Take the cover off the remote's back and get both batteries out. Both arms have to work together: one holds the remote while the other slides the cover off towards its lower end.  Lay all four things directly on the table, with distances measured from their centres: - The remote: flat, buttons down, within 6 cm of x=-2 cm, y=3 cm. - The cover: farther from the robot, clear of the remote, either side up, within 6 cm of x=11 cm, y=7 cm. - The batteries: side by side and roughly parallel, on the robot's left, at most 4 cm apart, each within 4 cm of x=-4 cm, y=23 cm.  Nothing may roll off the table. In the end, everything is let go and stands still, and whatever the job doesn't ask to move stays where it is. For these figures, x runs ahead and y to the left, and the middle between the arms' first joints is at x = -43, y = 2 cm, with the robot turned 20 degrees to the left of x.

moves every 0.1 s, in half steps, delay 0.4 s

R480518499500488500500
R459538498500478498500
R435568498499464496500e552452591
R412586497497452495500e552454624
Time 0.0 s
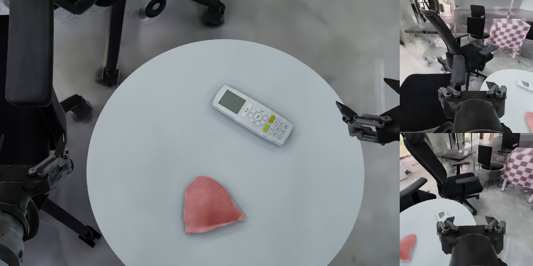C572 R561723339462561570589504545090e626672206 L436717319502556583600497500090e387680183

R413598493496450493500
R415596495498452493500
R432572500499462496500
R453550505499474496500
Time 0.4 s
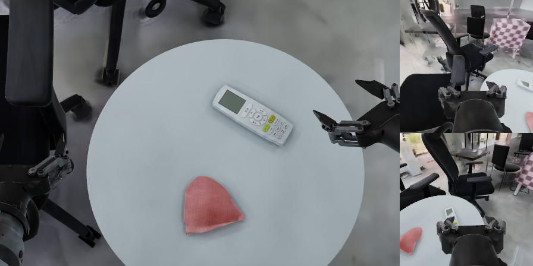C572 R547733339447561558575503566090e630670218 L436717319502556583600497500090e387680183

R478524505500488498500
R493508504
hold
hold
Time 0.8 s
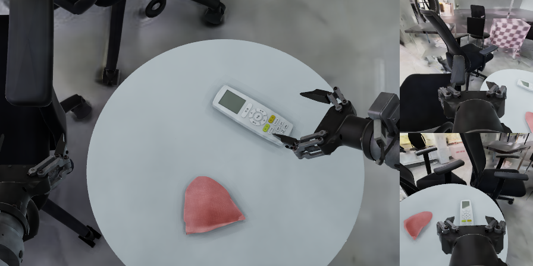C572 R533748337435564541554501584090e631672234 L436717319502556583600497500090e387680183

hold
hold
R491522502500500500493
R481542503500502500493
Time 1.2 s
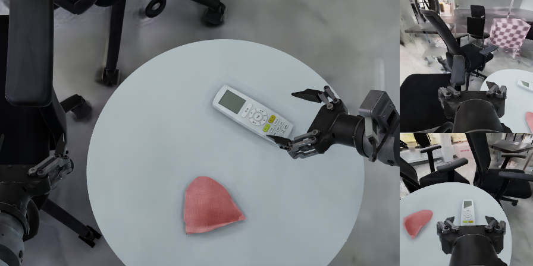C572 R532749338435564540553501585090e629676237 L436717319502556583600497500090e387680183

R474554504498504500485
R473554508500504500489
R479540509500502500488
R485530509500500500493
R496512509500500500460
R499504504498500500460
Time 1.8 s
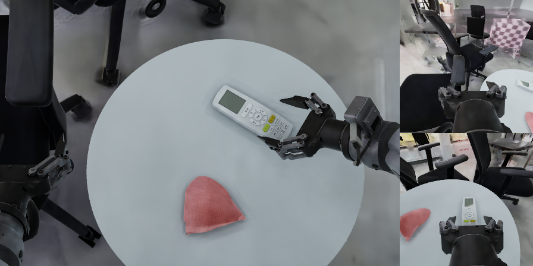C572 R527759339435564541554501584075e625681238 L436717319502556583600497500090e387680183

R501500502500500500460
R500500500500500500460
R500500500500500500460
R500500500500500500460
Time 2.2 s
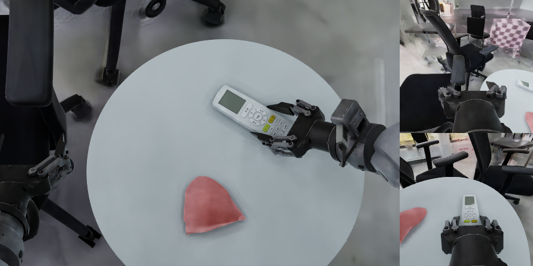C572 R526762340435564541554501584051e622685239 L436717319502556583600497500090e387680183

hold
hold
hold
hold
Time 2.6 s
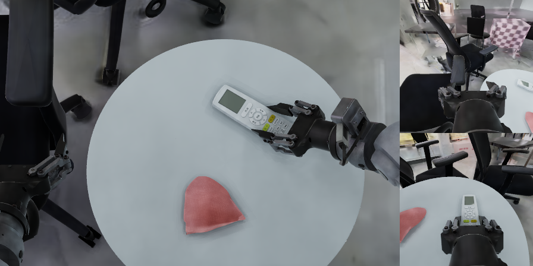C572 R526762340435564541554501584051e623684239 L436717319502556583600497500090e386679182

R499476498 L516502494502506492500
R499452498 L534502488503512486500
R498432485523488498490 L538506480504514484500e463442491
R499430471545476493490 L538506480504514484500e465440493
R498448450552468490490 L552512472503520480500
R496454450554466491490 L565512469505522472500
R498462448552468490490 L566514467507524471500
R500462449552468490490 L568514467507524471500
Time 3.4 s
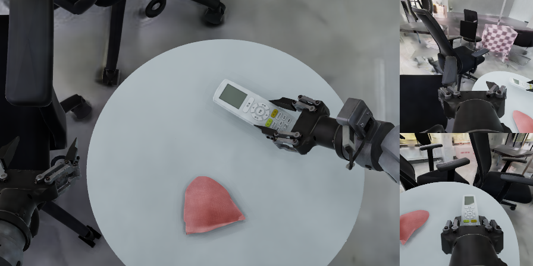C572 R526752338434559546547486587051e627678236 L444717317516552584599486490090e383672180

R500464451553468493490 L568516465505524470500
R501466453553468493490 L573516464505526470500
R503472455551466494490 L570518466506526468500
R506474460551466494490 L570514468508524469500
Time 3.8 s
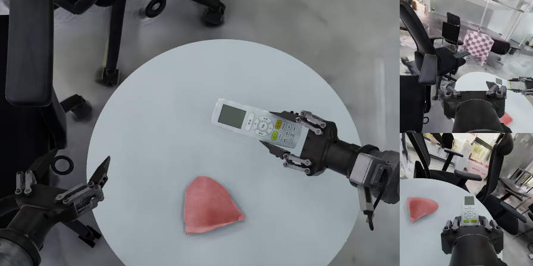C572 R526743328426545550524448582051e634666232 L459718311541540582590467471090e381666177

R509476465551468494490 L569514470508524469500
R506476467551466494490 L574514469506524468500
R506476468552466496490 L573514473506524468500
R507476471552466496490 L575512471508526469500
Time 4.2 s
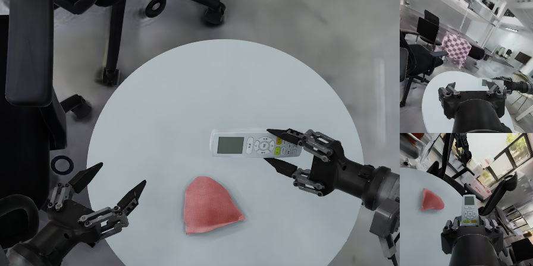C572 R526736319415529544503419559051e636660230 L475719304563524573573450453090e383669177

R507476473550466496490e502498525 L573512473508524469500
R506474477552464498490e503492538 L571512472508524469500
R504480474552462498490 L569512472507524471500
R504482474550462496490 L566514475507522473500
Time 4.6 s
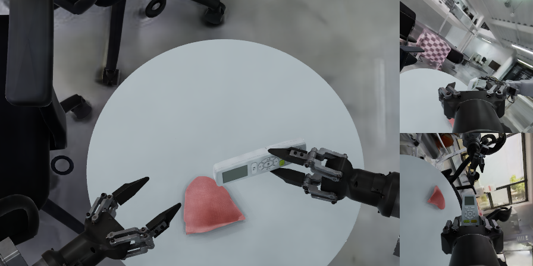C572 R526731311406518529489403523051e636660230 L491720297580503560549439438090e390680179

R504478476550464498490 L554512480505518479500
R502476476552462498490 L541510485504514484500
R502478474552462498490e502492535 L534506488503512486500
R502476476552462498490e502488535 L536506486504512484500
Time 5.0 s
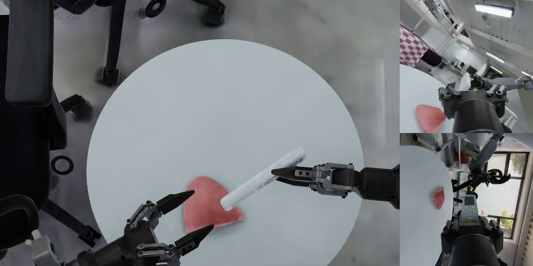C572 R526726304401513508486403482051e636661235 L505721290587482545524435428090e398692185

R504480474548464497490 L522506493502506490500
R502478476546466499490 L508506500
R498480481533474500490
R497484487523482499490
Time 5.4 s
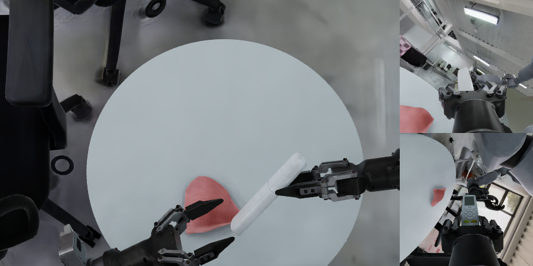C572 R527722298402516485495417445051e636661240 L513722287589471536509435424090e405699190

R498492491512490501490
R497492495504496501490
R498496500
hold
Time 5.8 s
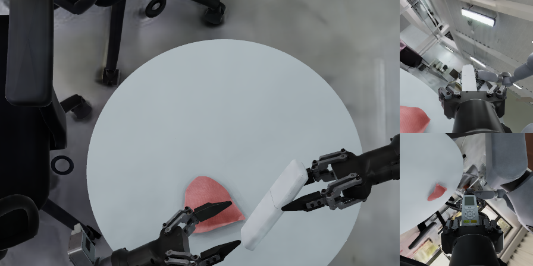C572 R527719295407523472506433426051e636660244 L513723287588470536508435424090e407701191

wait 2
R478488505 L500500500500500500489
R458480512 L500500500500500500489
R452474513 L500500500500500500481
R456478510 L500500500500500500487
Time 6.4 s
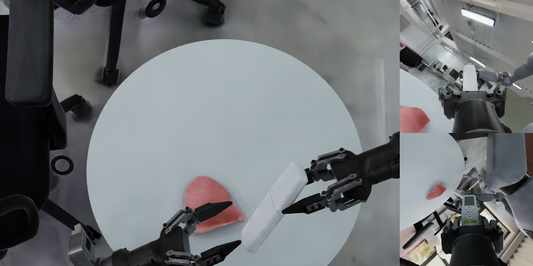C572 R527719294407523471507434425051e635660245 L514723287588470536508435424090e407701191

R474488506 L500500500500500500460
R490494500 L500500500500500500460
R500500500 L500500500500500500460
L500498500500502500460
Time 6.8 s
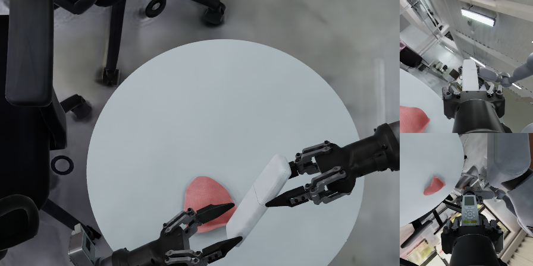C572 R519715297407523471507434425051e634663246 L514723287588470536508435424071e407701191

L500498500500502500460
L500500500500500500460
hold
hold
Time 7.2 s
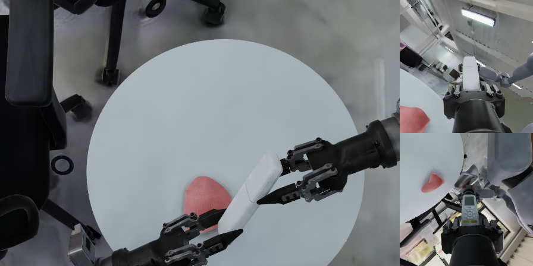C572 R518714297407523470508434425051e633664246 L514723287588470536508435424049e407701191

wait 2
R500500500500500500530
R500500500500500500530
R500500500500500500527
R500500500500500500510
hold
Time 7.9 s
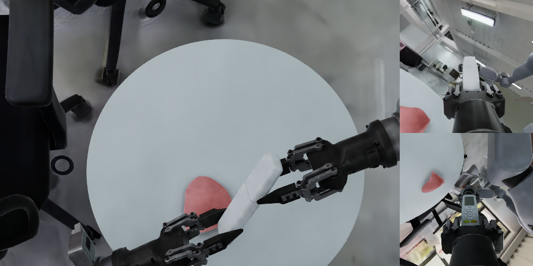C572 R518714297407523470508434425053e633664246 L514723287588470535508435424049e407701191

hold
hold
hold
R517498504
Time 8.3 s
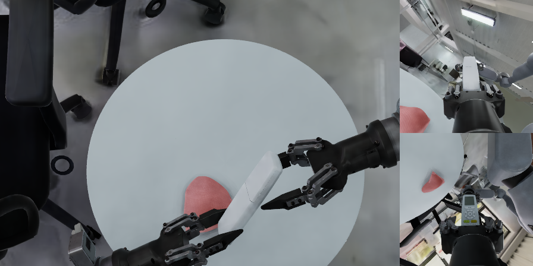C572 R518714297407523470508434425080e634664246 L514723287588470535508435424049e407701191

R535496509
R563494520
R581492524
R589504540509496496500 L501512515503500511490
R587516555516490492500 L503524528507500522490
R568534576530484487500e481524551 L503538548511500538490
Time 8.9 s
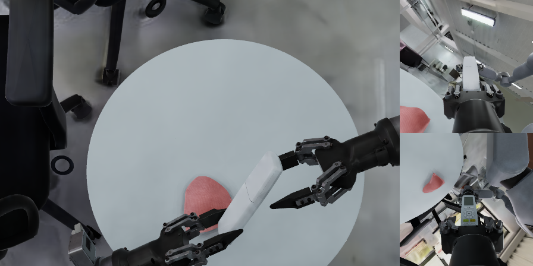C572 R524712297407522469509434425080e634662247 L514723287588470535508435424049e407701192

R549546586539478485500e471532569 L506548561515500549490
R528550585541474485500 L505552571517500556490
R518552585541474485500 L507552574519502558490
R509558579541472483500 L507554574519502558490
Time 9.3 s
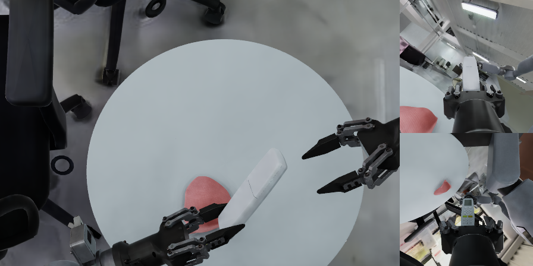C572 R540716306412532465512444418080e634660252 L515729292592483535518440422049e405701195

R505562573539472483500 L508554576519500556490
R488564567539472483500 L511554573518500554490
R480570563541474483500 L514550569516500551490
R468570554538474487500e469496552 L510546560514500545490
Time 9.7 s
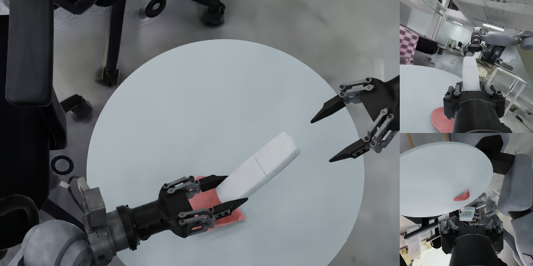C572 R545727322424552461525468409080e627663266 L515742307592519535539463416049e402701206

R464572545534476486500e471488551 L511544548512502536490
R470564528524482487492 L506544534508502525490
R472552512516488494492 L502540523506500518490
R481542502507494498486 L499534514501498511490
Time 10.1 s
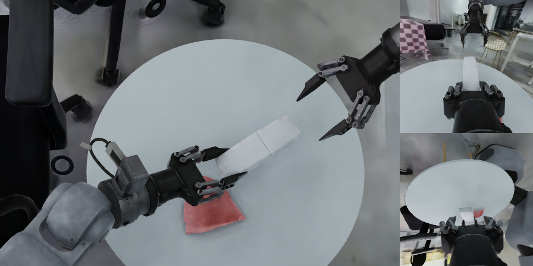C572 R541741334439571465541491409080e620666277 L516754320579547539549489413049e404703218

R485534492500498500490e494486517 L501524506
R493522496500500500494e499480514 L499512504
R506508501 L499504504
R505500505
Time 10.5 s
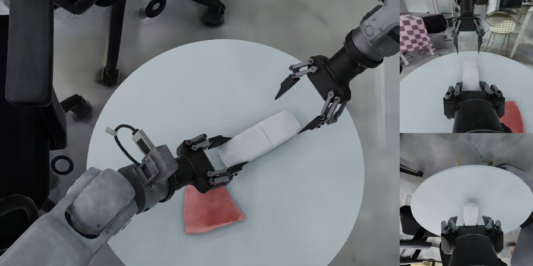C572 R535752338446579470550500413071e616665283 L517762325573556541549499413049e407704225

R503500505
R503500505
hold
hold
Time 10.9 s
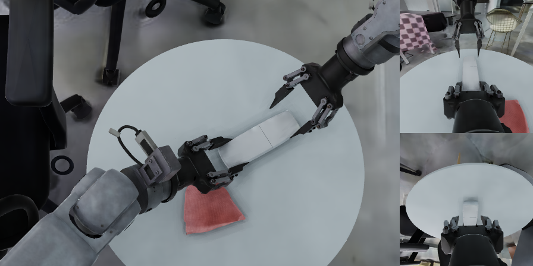C572 R534755337446579469550500413065e616664285 L517763325572556541549499413049e407705225

hold
hold
hold
R499510498
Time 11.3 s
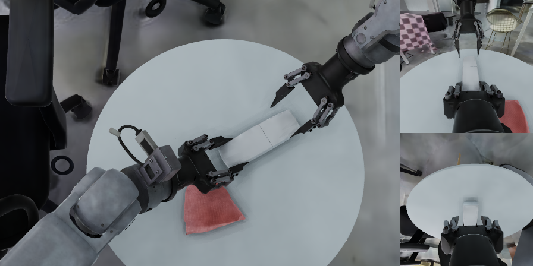C572 R534755337446579469550500413065e616664285 L517763326572556541549500413049e408705225

R498520493
R495526488
R495526488e496482516
R496514493498500500477e498478516
R505504497499500498477
R502500500500500500483
R500500498500500500494
